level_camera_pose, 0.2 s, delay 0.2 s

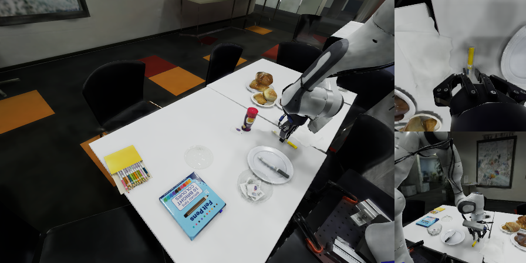R 464 592 575, 0 100 0, -80 0 -60, 34. Camera 607, 5 71 70, 100 -8 0
R616648394500600500420500440034

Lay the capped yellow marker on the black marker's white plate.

R616648394500600500420500440000
